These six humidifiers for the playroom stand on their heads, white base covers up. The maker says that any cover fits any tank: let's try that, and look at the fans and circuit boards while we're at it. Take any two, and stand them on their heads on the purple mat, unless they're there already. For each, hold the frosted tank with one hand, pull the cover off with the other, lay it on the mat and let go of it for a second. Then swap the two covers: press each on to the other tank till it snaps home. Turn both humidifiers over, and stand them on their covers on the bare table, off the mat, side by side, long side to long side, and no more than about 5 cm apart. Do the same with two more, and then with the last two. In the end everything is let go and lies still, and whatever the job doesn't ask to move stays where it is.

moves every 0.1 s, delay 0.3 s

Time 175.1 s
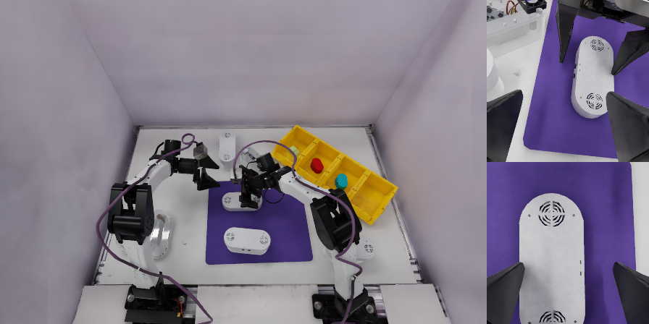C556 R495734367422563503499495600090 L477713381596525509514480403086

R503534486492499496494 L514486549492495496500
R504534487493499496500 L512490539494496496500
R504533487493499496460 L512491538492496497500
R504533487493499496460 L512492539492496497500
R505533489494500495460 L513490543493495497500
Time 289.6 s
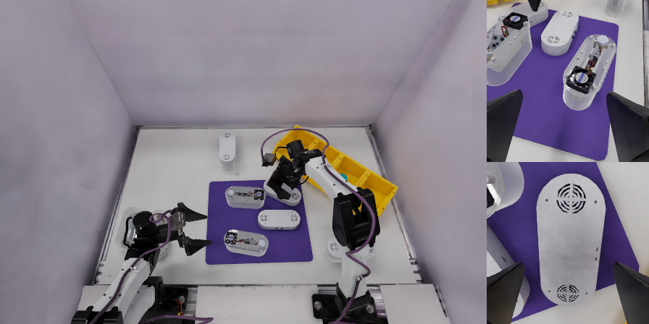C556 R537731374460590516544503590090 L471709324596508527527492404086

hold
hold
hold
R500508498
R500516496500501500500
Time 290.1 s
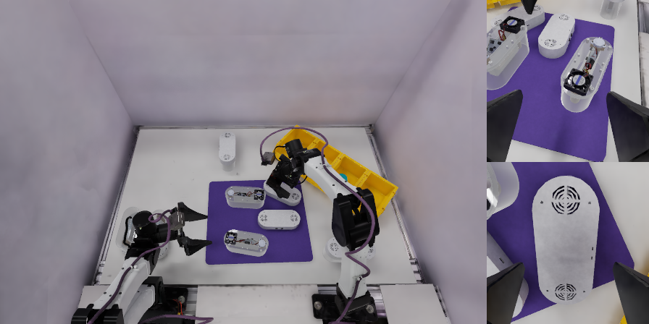C556 R537731375462591518545501589090 L472708323597506525525493404086

R500516496
R500520495
R499519498
R500520499
R500521498
R501520498
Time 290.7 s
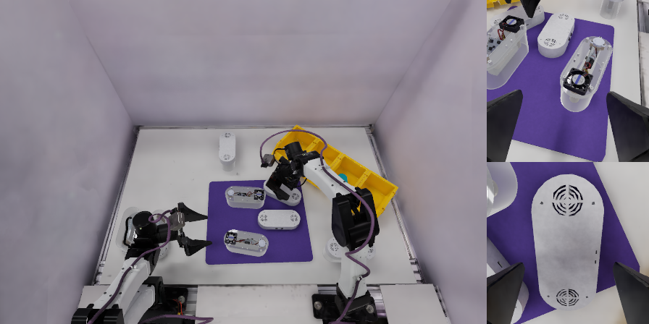C556 R537734374462591518546501589090 L472709323597507525525492404086

R501519497
R501518497
R501517496
R501516496
R501516496
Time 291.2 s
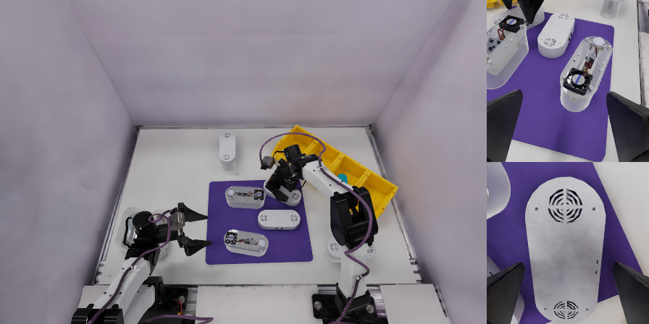C556 R537738375462590519546500589090 L472709323597507525525492404086

R501514496499500500492
R501512496499500500492
R501511495498500500494
R501510495
R501509495
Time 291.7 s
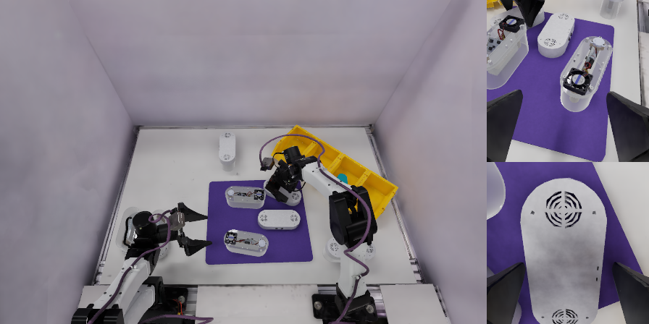C556 R536740375462590520546500589083 L472709323597507525525492404086

R501509495
R501507495499500500460
R501506496499500500460
R500503498499500500460
R500502499500500500460
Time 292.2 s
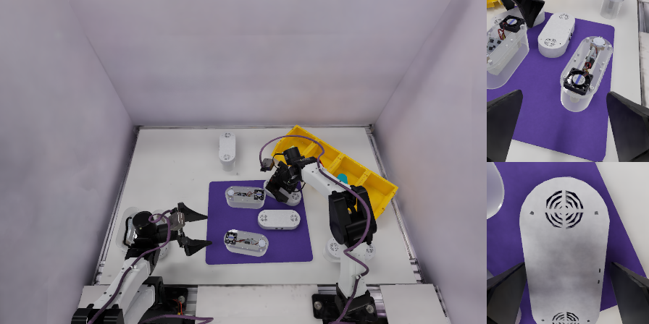C556 R537742374462591519546501589077 L472709323597507525526492404086

R500502499500500500460
R500502499500500500460
hold
R500502499
R500502499
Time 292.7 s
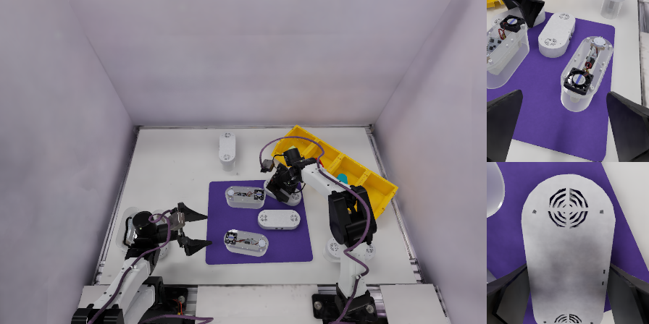C556 R537742374462591519546501589070 L472709323597507525526492404086

R500502499
R500502499
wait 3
R500502499
R500502499
R500489499
R500475499
R501454499500497500490
R500433500500496500490
R499415502502494500490
R499430500503494501490
R501430493501493500490
R498430484499492500490
R492418483500491501490
R481430476500491501490
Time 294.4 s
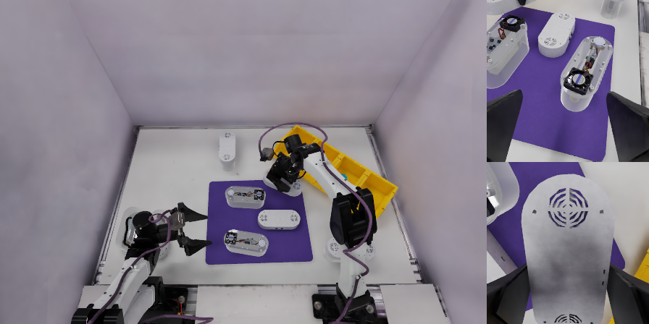C556 R536725376463591517544501590070 L472709323597507525526492404086

R474451464497491500490
R472471458494492499490
R471481458495494500490
R471482463499496501490
R471484465501497501490
